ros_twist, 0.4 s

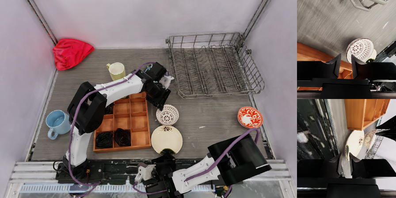R 58 -74 27, 74 24 -63, 66 -7 75, 23. L 296 -51 65, 7 -45 -89, -69 -67 28, 33. Camera -114 -8 855, 50 1 -87, -1 -100 -2

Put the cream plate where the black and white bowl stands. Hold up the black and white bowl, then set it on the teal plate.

right_twist: {linear: {x: 0.001, y: 0.000, z: -0.001}, angular: {x: 0.00, y: 0.00, z: 0.00}}
right_gripper: {position: 0.022}
left_twist: {linear: {x: -0.001, y: 0.001, z: -0.002}, angular: {x: 0.01, y: 0.00, z: -0.01}}
left_gripper: {position: 0.032}
